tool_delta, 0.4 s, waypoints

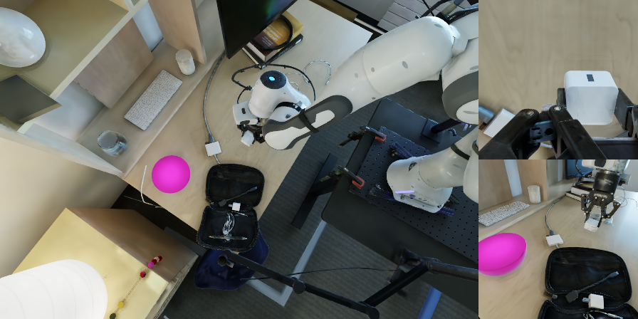R 50 896 298, -14 98 -16, 83 2 -56, 45. Camera 967, 1 97 23, 100 -1 0

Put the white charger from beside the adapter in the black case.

R344600486490500466460
